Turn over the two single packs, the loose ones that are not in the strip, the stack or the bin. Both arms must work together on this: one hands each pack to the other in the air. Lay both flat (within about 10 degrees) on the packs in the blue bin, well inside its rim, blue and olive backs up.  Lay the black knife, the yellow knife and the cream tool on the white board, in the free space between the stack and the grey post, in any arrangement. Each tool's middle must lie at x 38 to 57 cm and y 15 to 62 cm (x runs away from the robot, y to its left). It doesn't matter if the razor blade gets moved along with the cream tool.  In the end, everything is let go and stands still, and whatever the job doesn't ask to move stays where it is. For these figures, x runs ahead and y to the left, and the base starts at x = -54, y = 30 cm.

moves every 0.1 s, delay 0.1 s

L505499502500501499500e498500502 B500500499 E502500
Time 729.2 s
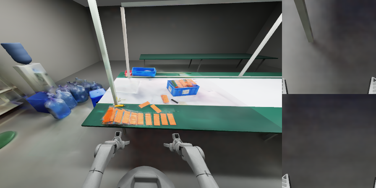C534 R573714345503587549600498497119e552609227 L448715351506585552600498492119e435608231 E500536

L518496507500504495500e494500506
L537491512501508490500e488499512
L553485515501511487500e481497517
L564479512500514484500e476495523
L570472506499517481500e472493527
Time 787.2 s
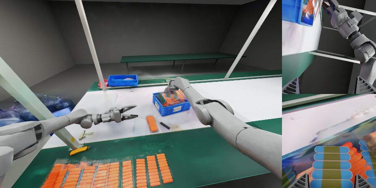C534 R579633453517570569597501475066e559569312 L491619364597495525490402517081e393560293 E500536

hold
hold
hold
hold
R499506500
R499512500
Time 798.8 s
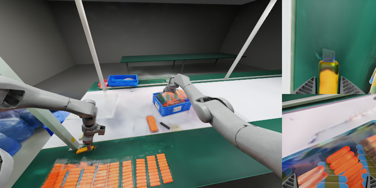C534 R580629453518571568597499475099e559567313 L397676327476595481525487404032e396521305 E500536

L502502493
L502501496
L502501497
L502501497
L502501498
L501501498
hold
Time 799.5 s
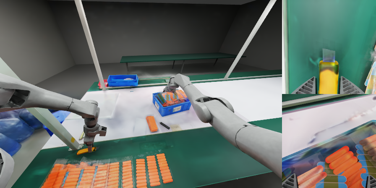C534 R580629453518571568597499475099e559567313 L398677325475595479524485404032e398522307 E500536

L504501513501503500500e504501505
L515502547504513500500e518502516
L534502585508525499500e535503529
L558501601508533499500e549505535
L574499596506536499500e555509533
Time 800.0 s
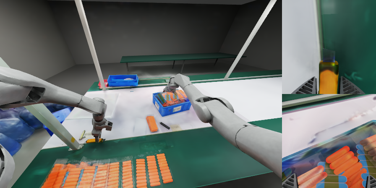C534 R580629453518571568597499475099e559567313 L409677348473596491501492400032e406523313 E500536

L575500572503532500500e551510526
L554500542502521501500e535508516
L525501516501509500500e516504507
L506501504
L500500502
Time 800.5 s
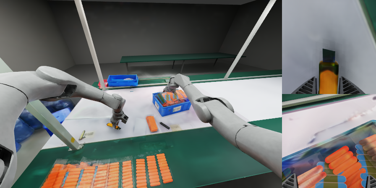C534 R580629453518571568597499475099e559567313 L435676373473596506465496406032e424526322 E500536

L500499503
L500499503
L501499503
L500499502
hold
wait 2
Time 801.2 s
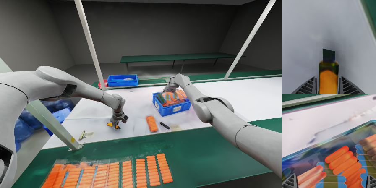C534 R580629453518571568597499475099e559567313 L435676374473596506465496406032e424526322 E500536

L500506500
L500512500
L501517499
L502518498
L502513498
L502509499
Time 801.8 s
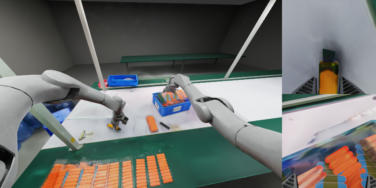C534 R580629453518571568597499475099e559567313 L434681374473596507465497406032e425530322 E500536

L502506500
L502505500
L502503500500501500527
L502502500500501500527
L501501500500501500517
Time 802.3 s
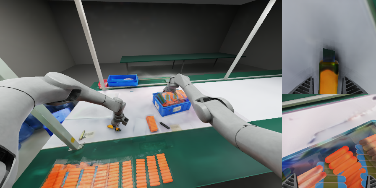C534 R580629453518571568597499475099e559567313 L435683373473596506465496406056e426531322 E500536

hold
hold
hold
hold
L501495500
L500489500
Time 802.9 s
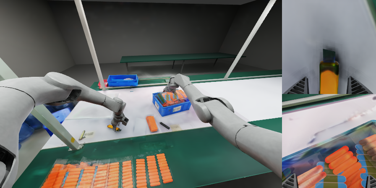C534 R580629453518571568597499475099e559567313 L435683373473596507464496407057e426531322 E500536

L498484502
L497482502
L498482502
L498487502
L498488501
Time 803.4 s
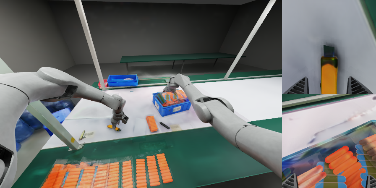C534 R580629453518571568597499475099e559567313 L436677373474596507464497407057e424526322 E500536

L497486500
L498483500
L498483500
L498483500
L498488500
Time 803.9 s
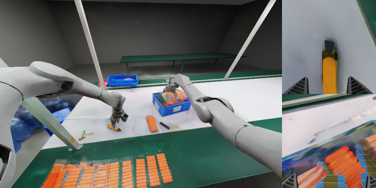C534 R580629453518571568597499475099e559567313 L436671374473596507463497407057e423522321 E500536

L498494500
L498498499
L498499498
L498499499
L498499499
hold
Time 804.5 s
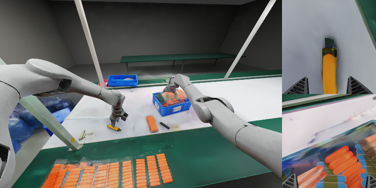C534 R580629453518571568597499475099e559567313 L435668374473596507464497407057e422520321 E500536

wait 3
B499500494
B499500489
B498500484
B498500481
B497500480
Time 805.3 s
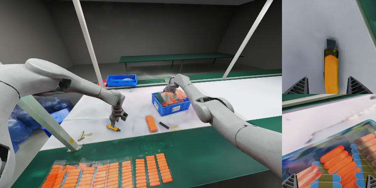C534 R581629452518571568597499475099e559567312 L436668374473596507464496407057e422520321 E500536

B497500480
B496500480
B496500481
B496500481
B496500481
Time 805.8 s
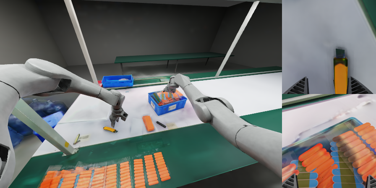C534 R583630450518571568597499475099e561568310 L437669371473596507464496407057e424521318 E500536

B496500480
B496501480
B496501480
B496501480
B496501480
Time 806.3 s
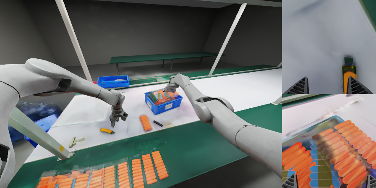C534 R583630450518571568597499475099e561568310 L437669371473596507464496407057e424521318 E500536

B496501481
B496501481
B496501481
B496501480
B496502480
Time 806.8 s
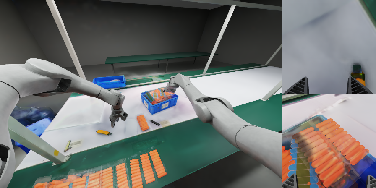C534 R583630450518571568597499475099e561568310 L437669371473596507464496407057e424521318 E500536

B496502480
B496502480
B495501480
B495501480
B495501481
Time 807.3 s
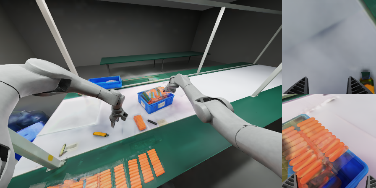C534 R582626448518571568597499475099e561564309 L437665370473596507464496407057e424517317 E500536

B496501481
B496501481
B496501480
B496501480
B495501480
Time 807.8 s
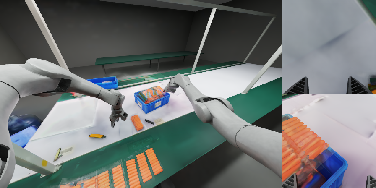C534 R582626448518571568597499475099e561564309 L437665370473596507464496407057e424517317 E500536

B495501480
B495501481
B495502481
B496502481
B496501480
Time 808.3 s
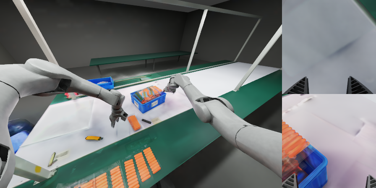C534 R584630449518571568597499475099e564568309 L439669370473596507464496407057e426520317 E500536

B496501480
B495501480
B495501480
B495501481
B495501481
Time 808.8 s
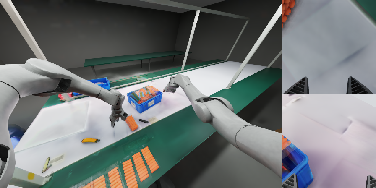C534 R585630448518571568597499474099e564568309 L440669370473596507464496407057e427520317 E500536

B496501486
B497501492
hold
hold
hold
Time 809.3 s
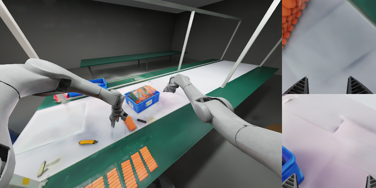C534 R583628448518571568597499476099e563566308 L438667368473596507465496406057e425519315 E500536

hold
L497501500500498500500e500501500
L488502498499494500500e498501499
L475504495499489500500e494502498
L461507490499484500500e489502496
L450507486499478500500e485502494
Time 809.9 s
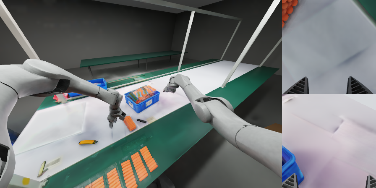C534 R583628448518571568597499475099e563566308 L431668366473596502475495403057e424519315 E500536

L443506483499473499500e482503492
L437507479499469499500e480503491
L433507475500466499500e478504489
L431506470500464499500e477504487
L431504466501461500500e475505485
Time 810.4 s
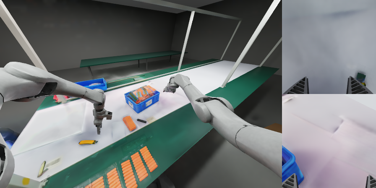C534 R583628448518571568597499475099e563566308 L401673353479597486527492404057e414521310 E500536

L433503464502459500500e475505483
L434504459503458500500e475506481
L437503459504458500500e475506480
L441501459504459501500e476506479
L444499459504459501500e477507478
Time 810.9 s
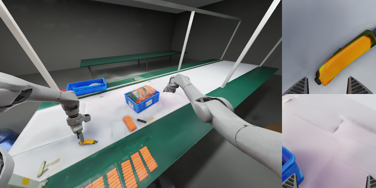C534 R583628448518571568597499475099e563566308 L369675332494598479584493446057e402523302 E500536

L447499459505460501500e479507477
L449499460505462502500e480506477
L453497465506465502500e482506477
L457497464505467502500e484506478
L461496469505471503500e487506480
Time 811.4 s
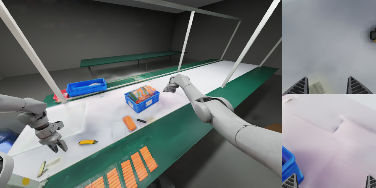C534 R583628448518571568597499476099e563566308 L345674311505599488599496510057e392527291 E500536

L466497471504474503500e489505482
L471496477504478502500e491505484
L476496480503483502500e493505487
L481498482502488502500e495503491
L489498491501493501500e497502495
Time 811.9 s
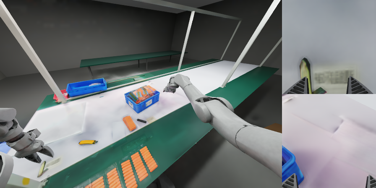C534 R583628448518571568597499475099e563566308 L331673297505600497587497549057e387529283 E500536

L494498500501497501500e499501498
L496501494
L498500498
L499500502
hold
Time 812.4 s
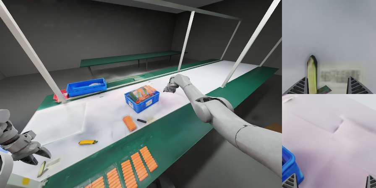C534 R583628448518571568597499475099e563566308 L330672297505600498586497551057e387529282 E500536

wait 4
L497505496500500500492
L496510493500501500492
L495512492
L496512492
L496510492
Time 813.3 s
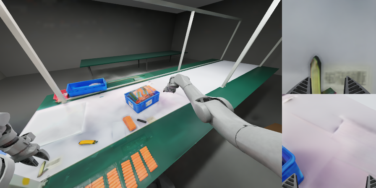C534 R583628448518571568597499475099e563566308 L328676295504600499586497550049e388534283 E500536

L497510493500500500492
L496512493500500500492
L496513491
L495512490
L497510492499501500500
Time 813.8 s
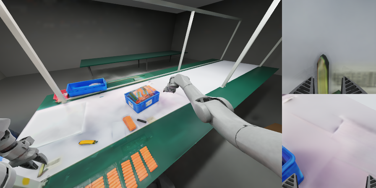C534 R583628448518571568597499475099e563566308 L326681292504600499586497550040e389540284 E500536

L499508494
L502507496
L502506499
L501505500
L501503500
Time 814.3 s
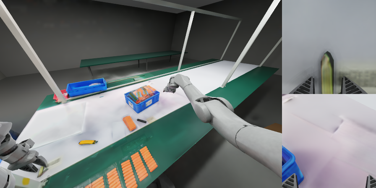C534 R583628448518571568597499475099e563566308 L326684290504600498587498550040e390545285 E500536

L501503500
L501502501
hold
hold
L501501501
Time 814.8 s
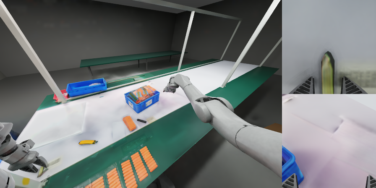C534 R583628448518571568597499475099e563566308 L326685289504600498587497550040e390546285 E500536

L501501501501500499473
L501501501501500499473
L500500500500500500488 B500500500
hold
hold
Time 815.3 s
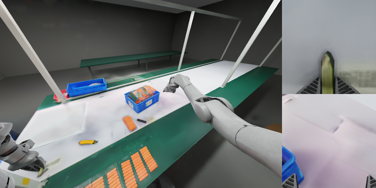C534 R583628448518571568597499475099e563566308 L326685289504600498587497550018e390546285 E500536

hold
L500494501500500500506
L500489502
L502487507
L504488511
L505488512
L504489510
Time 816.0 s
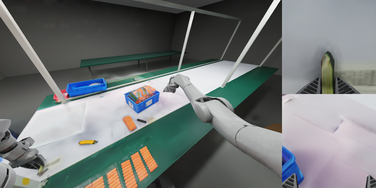C534 R583628448518571568597499475099e563566308 L327681292504600498587497550018e389540284 E500536

L502493507
L500497502e497496496
Le497498496
L499501491
L499501493
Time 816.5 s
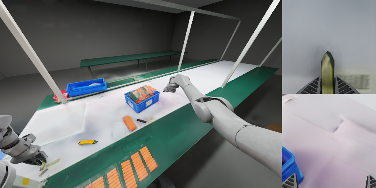C534 R583628448518571568597499475099e563566308 L328678295505600499587496550018e388537283 E500536

L500500496
hold
hold
hold
L518501528500507499500e506494511
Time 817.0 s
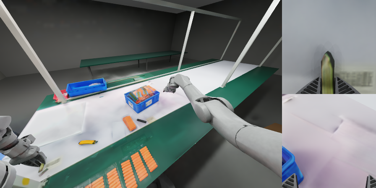C534 R583628448518571568597499475099e563566308 L327678294504600498587497550018e388536284 E500536

L553499578500518499500e518482531
L563495591501520500500e522477537
L540494557502512500500e514484521
L511496520501504500500
L500499503
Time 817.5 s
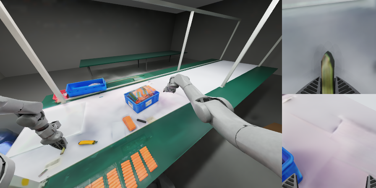C534 R583628448518571568597499475099e563566308 L345677319504600497595497531018e394530293 E500536

hold
hold
hold
hold
hold
L501506500
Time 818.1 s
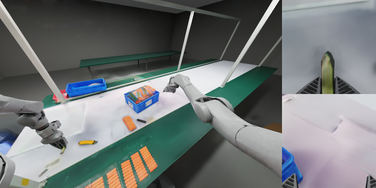C534 R583628448518571568597499476099e563566308 L345677320504600497595497531018e395531294 E500536

L501512500
L500516501
L499516501
L499512500e501511500
L500508500e499506498
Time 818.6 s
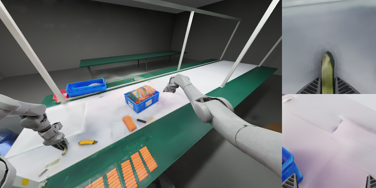C534 R583628448518571568597499476099e563566308 L346683321505600498595496531018e397536296 E500536

L496506492
L496504495
L499502500500500501529
L500500502501500500529
L500499504501500500517
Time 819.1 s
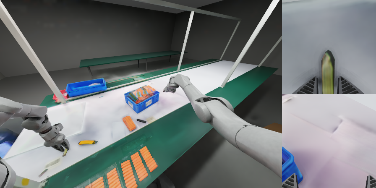C534 R583628448518571568597499476099e563566308 L345685318504600497595497531036e397538295 E500536

L499499504
L499499503
hold
hold
L499494501
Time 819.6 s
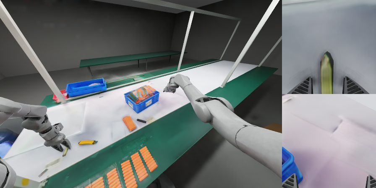C534 R583628448518571568597499476099e563566308 L346685319504600497595497531045e396537295 E500536

L499488500
L500485499
L500484499
L500484499
L500484499
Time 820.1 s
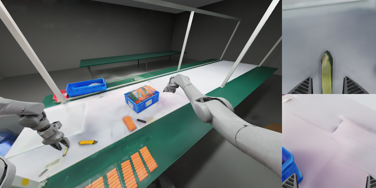C534 R583628448518571568597499475099e563566308 L345679320504600498595497531045e394532293 E500536

L500484500
L500485500
L500491499
L500497498
L499500497
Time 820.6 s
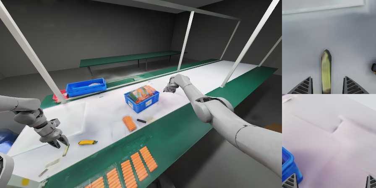C534 R583628448518571568597499475099e563566308 L346673320504600498595496531045e391526290 E500536

L499500497
L499500497
L499500498
hold
hold
